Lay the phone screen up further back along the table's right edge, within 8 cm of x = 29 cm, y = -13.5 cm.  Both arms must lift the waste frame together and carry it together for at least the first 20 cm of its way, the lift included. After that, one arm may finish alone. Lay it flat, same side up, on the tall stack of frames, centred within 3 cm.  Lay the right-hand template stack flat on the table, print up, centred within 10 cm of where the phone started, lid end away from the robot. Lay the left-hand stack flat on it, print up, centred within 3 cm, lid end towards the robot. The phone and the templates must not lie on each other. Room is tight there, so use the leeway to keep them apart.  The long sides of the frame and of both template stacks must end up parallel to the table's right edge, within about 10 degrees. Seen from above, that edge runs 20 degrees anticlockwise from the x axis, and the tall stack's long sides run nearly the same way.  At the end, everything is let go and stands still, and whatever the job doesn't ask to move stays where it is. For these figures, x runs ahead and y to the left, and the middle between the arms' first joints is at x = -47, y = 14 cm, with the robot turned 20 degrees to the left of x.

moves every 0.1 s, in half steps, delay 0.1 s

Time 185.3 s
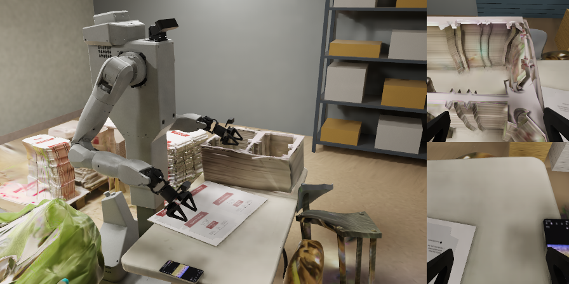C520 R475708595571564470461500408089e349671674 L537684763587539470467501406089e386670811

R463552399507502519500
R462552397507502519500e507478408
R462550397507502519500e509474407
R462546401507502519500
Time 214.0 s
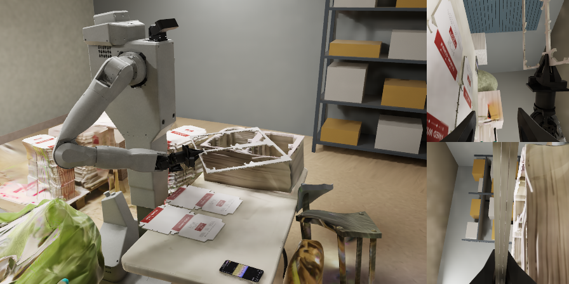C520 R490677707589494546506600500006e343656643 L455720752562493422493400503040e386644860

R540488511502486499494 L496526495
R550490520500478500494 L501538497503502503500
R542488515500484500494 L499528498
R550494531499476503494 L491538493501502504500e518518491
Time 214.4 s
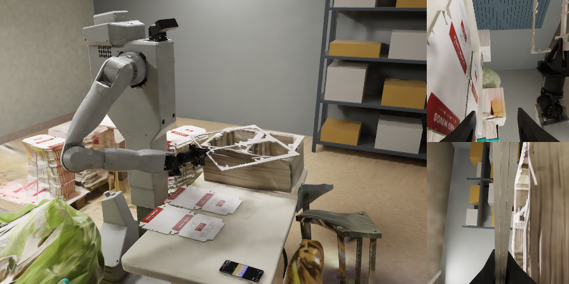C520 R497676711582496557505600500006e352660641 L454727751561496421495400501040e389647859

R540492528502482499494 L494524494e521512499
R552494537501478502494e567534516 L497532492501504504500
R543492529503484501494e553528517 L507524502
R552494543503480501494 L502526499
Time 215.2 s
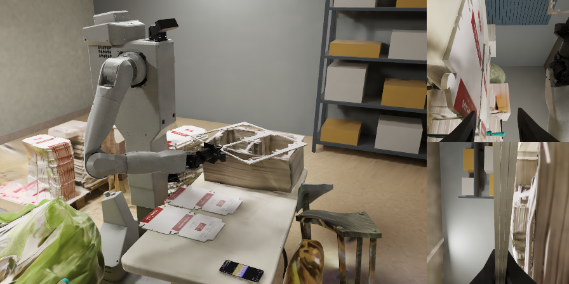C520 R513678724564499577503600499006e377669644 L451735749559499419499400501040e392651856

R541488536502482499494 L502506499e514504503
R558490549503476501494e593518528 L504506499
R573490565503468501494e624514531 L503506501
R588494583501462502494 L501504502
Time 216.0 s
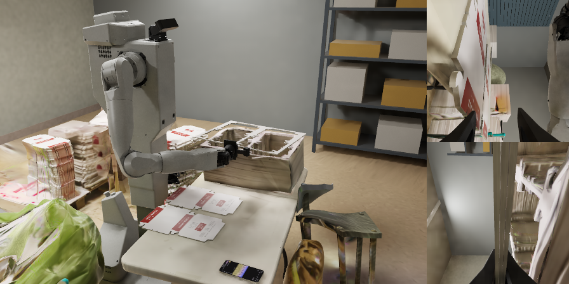C520 R532680745532501595501600498006e415670651 L451736748559499420500400501040e393652856

R565502555497474503494e632458512 Le511500507
R549508542497482503494e601462504 Le512500509
R536512528497490503494e573468495
R524510513497498503494
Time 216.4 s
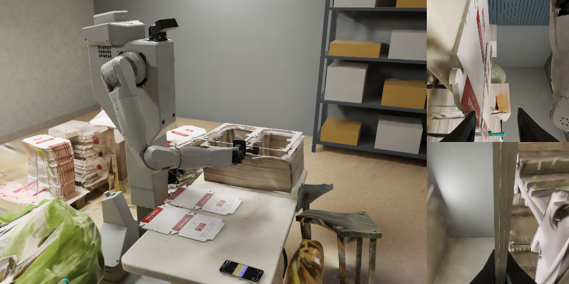C520 R540684754519506598500600494006e432665652 L450736748559499419500400501040e394652856

R516496503497500503514
R508496504493502505506e524476472
R500498506481500505508e529466462
R504498499470498505500
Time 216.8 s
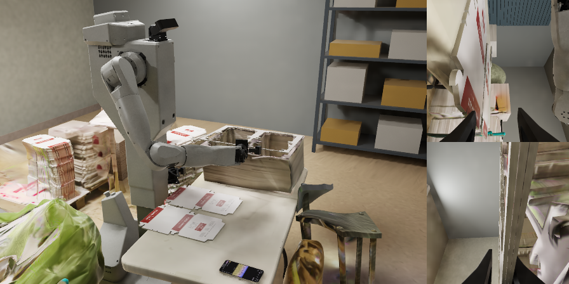C520 R540685757519513597497599488014e438660649 L450736748559499419500400501040e394652856

R510496479468500505505
R504506475466502506500
R494512460476502504500
R491512446489500504500
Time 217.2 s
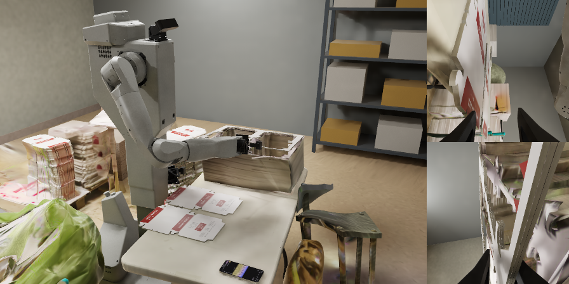C520 R541682753519531593495595469018e440656643 L450736748559499419500400501040e394652856

R490518444493500505500
R491520452495500504500
R495514474
R497510491e502492489 Le508500505
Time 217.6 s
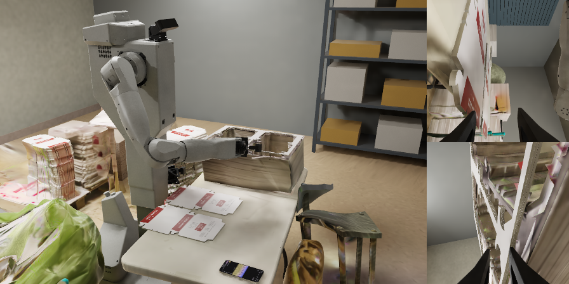C520 R540684744520532593494595468018e438654638 L450736748559499419500400501040e395652856

R494512500e504494494 Le508500505
R497512497
R502510493
R500514494
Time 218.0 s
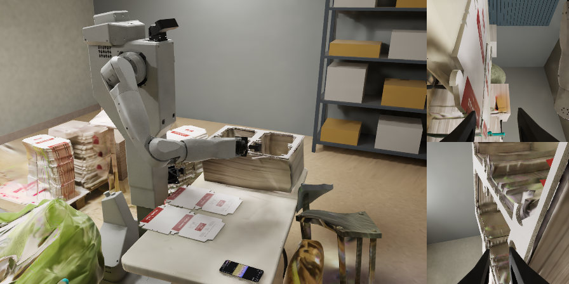C520 R540683745518532593495595468018e439653637 L451736748559499419500400501040e395652857

R497510497
R497506499
R499504498
hold
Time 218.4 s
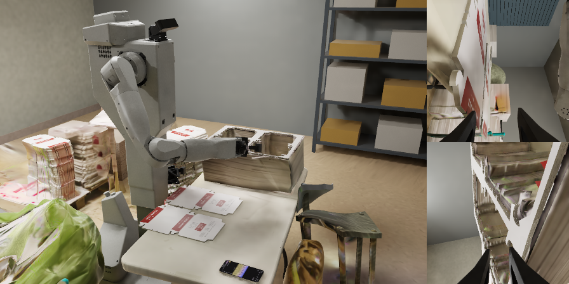C520 R540684744518533593494594468018e438653637 L451736748559499419500400501040e395652857

hold
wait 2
R494502494500504500515
R487502488502510499515
R468506469503520497508
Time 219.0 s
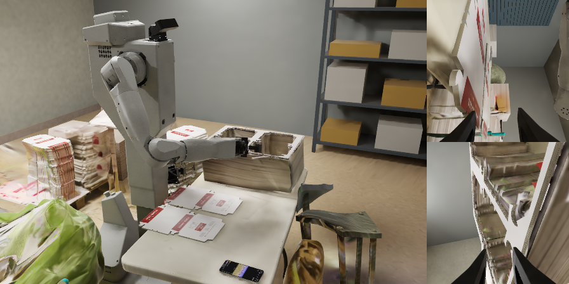C520 R539684743521533592493594468032e434654635 L451736748559499419500400501040e395652857

R452510456505526496500
R435516443508532497500
R430520436508536497500
R426520436507536495500e354524479
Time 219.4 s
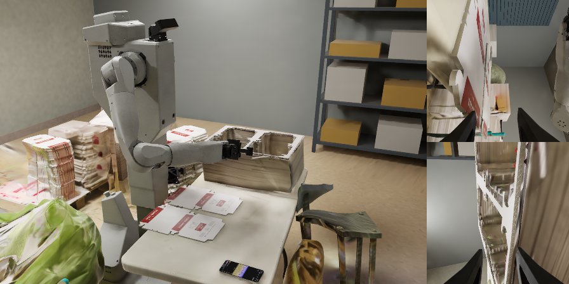C520 R530684733543527586490596475032e418656628 L450736748559499419500400501040e395652857

R424518438507536495500e356520491
R425512440511542494500e351514495
R412510434512546493500e341502490
R401518421511550494500e332490489
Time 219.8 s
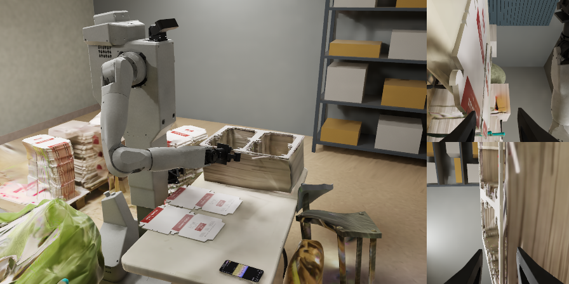C520 R521685725560521577490598482032e398658625 L450736748559499419500400501040e395652857

R396524412511554494500e328482490
R385528412510556492500e327474493
R376532411508558493500e325466500
R370542417506558494500e332464506
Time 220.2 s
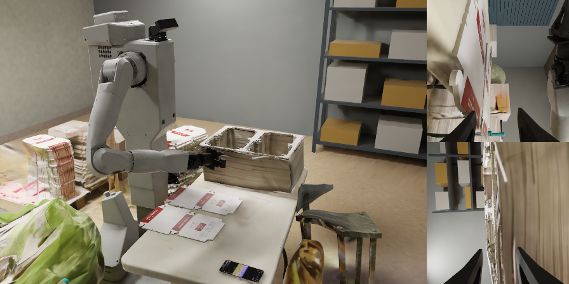C520 R511688714576516563489599489032e378656624 L450736748559499419500400501040e395652857

R386540431504548494500e360466506
R380544433502548495500e364466513
R398538448501540497500e391470512
R397542450501540497500e396472519
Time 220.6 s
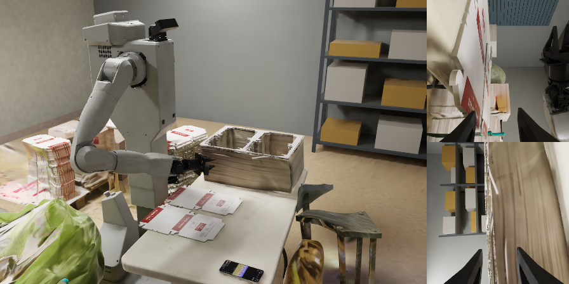C520 R498693704589512544490599493032e362653626 L450736748559499419500400501040e395652857

R415536465499530498500e421478516
R415540465499530498500e423480524
R437530480500520500500
R439532479502520499500
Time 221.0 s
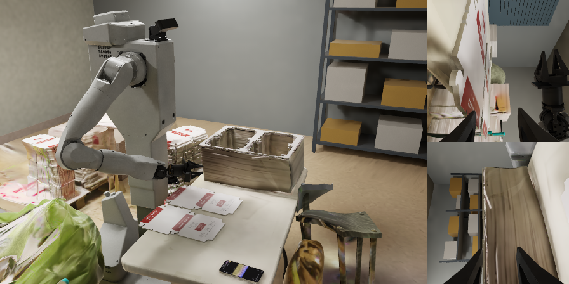C520 R483700698596511526490599496032e348650629 L450736748559499419500400501040e395652857

R459520481501516497500
R445530473500524500500
R455524487500516500500
R435534479502524499500
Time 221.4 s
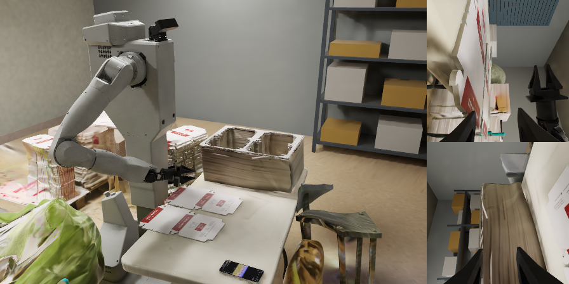C520 R474703692599508512492600496032e340647633 L450736748559499419500400501040e395652857

R419542464501532497500
R401552455502540499500e416490579
R390560468503538501500e412492598
R388556466504542499500e414494614
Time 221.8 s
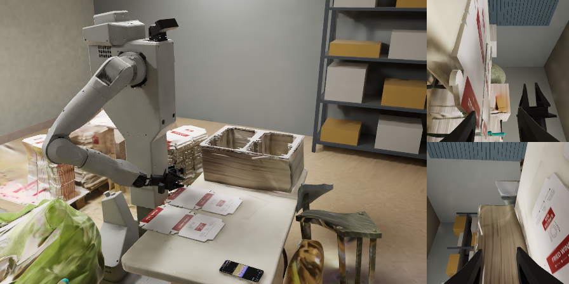C520 R460711684599506491494600498032e329646643 L450736748559499419500400501040e395652857

R384560461503546497500e419494627
R382568473502548499500e430500642
R383572487502548499500e443504653
R394572507501548497500e461510667
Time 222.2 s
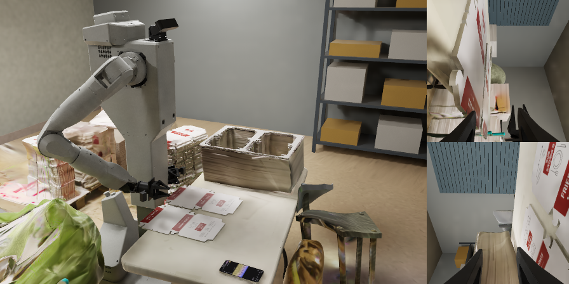C520 R441721677594503465497600499032e318646663 L450736748559499419500400501040e395652857

R399574515501548496500e478516685
R405572520499548496500e494518689
R404574524498550494500e507516695
R416564526501542496500e512512674
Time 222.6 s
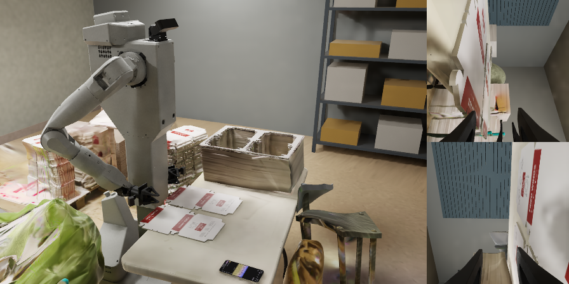C520 R430729677585499447500600498032e315648686 L450736748559499419500400501040e395652857

R427556527501536497500e517506651
R447538524502524499500e514502608
R469522520502514499500e509500565
R490506514
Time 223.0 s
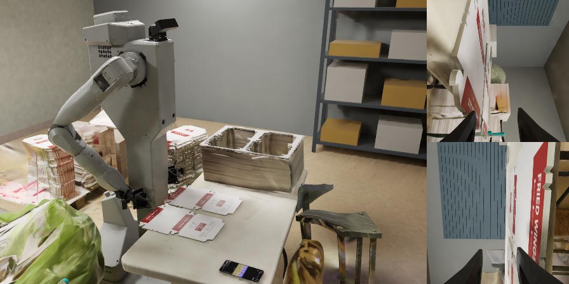C520 R420737680575500434499600500032e316649702 L450736748559499419500400501040e395652857

R501496502
R502496495
R504496499
R503498501
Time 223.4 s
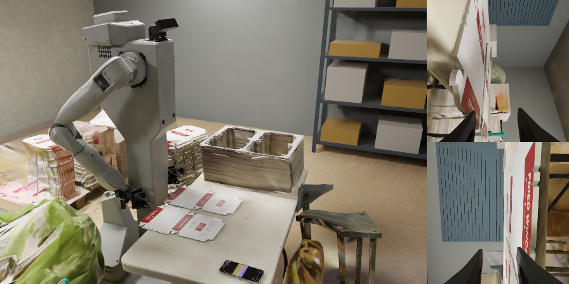C520 R420737680575500434500600500032e317649705 L450736748559499419500400501040e396653857

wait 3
R502508499 L500510500502502499494
R504518499 L501520502503502501494
R511540494 L506544498
R515554488e541532532 L510558492
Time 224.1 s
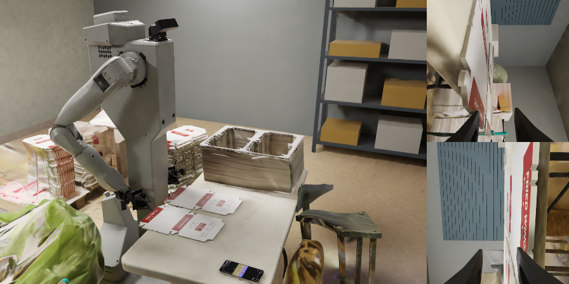C520 R421740680576499435501600499032e319651706 L451740749558500419500400500034e396654855

R528542477e539528531 L519544472
R535524474 L528520454
R537508484 L528500454e498522465
R530502478 L526500461e495518470
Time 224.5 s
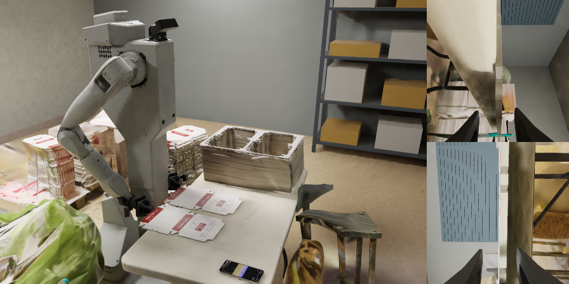C520 R427746675575499434501600499032e325656708 L455746743558500419500400500034e398659849

R518502481e509504507 L516500473
R513502483e507502512 L504500477
R504502494501500502467 L502502487500500500466
R503502509503498501467 L502500493500498500466
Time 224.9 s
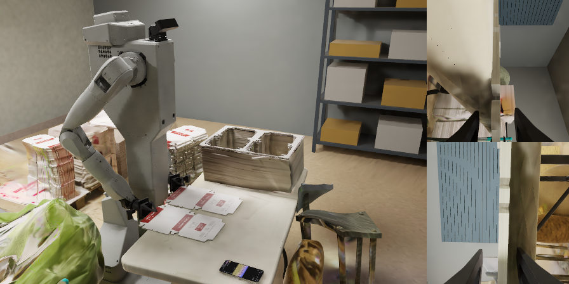C520 R430746671575498434501600498018e327657708 L458746740559500419500400500019e398661846

R500502506503500501482 L499500496500500500482
R499500503500500500494 L497500497501500502495
R499500503500500500494 L497502497501500502495
R498500501500500500494 L497504499501500502495
R498492501 L499494498
R498484501 L499486498
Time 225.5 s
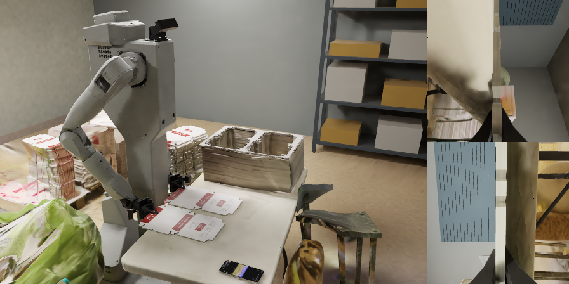C520 R430746672576500435500600500006e326657708 L458746739559500419500400500006e398661846

R497464497 L501466502499500498495
R495448493497500497494 L500450506
R493434486494500496494 L502438510
R496428482494498494494 L506428511494500494495
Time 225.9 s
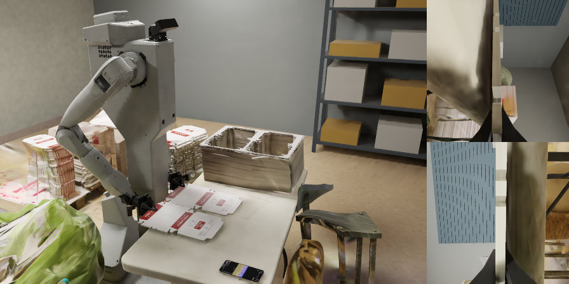C520 R428740672575502434498600502006e322653708 L458742740559504419502400497006e397658850

R500442483495498493494 L506434504493500492495
R503456484494498494494e484486497 L504450501493500492495
R503474490496498495494 L506468500494500494495
R504480499496500495494 L505476496494500494495
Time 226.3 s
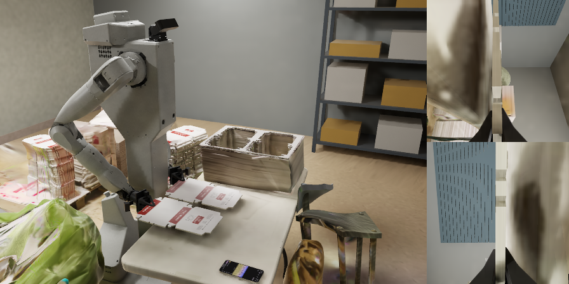C520 R427734669575501434499600500006e317649707 L458735742559503419501400497006e396655854

R507484502496500495494 L502478495494500496495
R509484501496500495494 L503478497494500494495
R508484499496498495494 L503478497494500494495
R508484499495498493494 L505478496494502494495
